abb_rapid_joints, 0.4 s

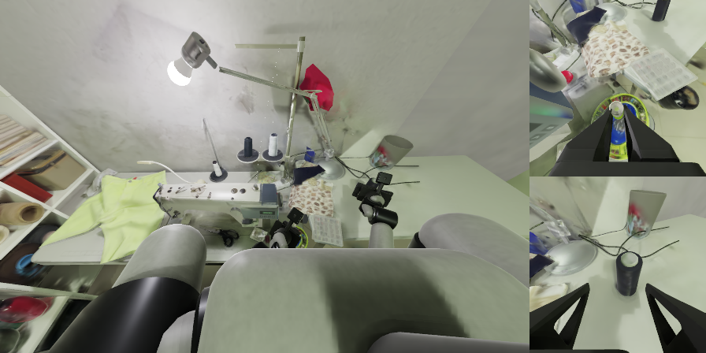R joints 25 3 26 -123 7 32 -1, 500 -417 165, 83 -40 -39, -43 -90 0, 86. L joints 34 36 -42 -142 -13 42 1, 330 -49 127, 62 -51 -60, -65 -76 -3, 16. Torso joints 701. Base. Camera 64 62 695, 70 0 -72, 0 -100 0
T_ROB_R: MoveAbsJ [25.4,3.4,26.2,-123.4,7.3,31.7,-0.6], vmax, fine, tool0;
T_ROB_R: g_MoveTo 85.8;
T_ROB_L: MoveAbsJ [33.8,35.6,-41.7,-142.3,-13.0,41.9,1.2], vmax, fine, tool0;
T_ROB_L: g_MoveTo 16.3;
Set_torso [701.2];
Set_base [0.0,0.0,0.0];

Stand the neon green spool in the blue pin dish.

T_ROB_R: MoveAbsJ [24.9,1.5,28.0,-120.4,6.5,28.8,-1.3], vmax, fine, tool0;
T_ROB_R: g_MoveTo 86.3;
T_ROB_L: MoveAbsJ [35.4,36.5,-38.9,-137.6,-12.5,34.3,0.0], vmax, fine, tool0;
T_ROB_L: g_MoveTo 0.0;
Set_base [-0.2,0.0,0.0];
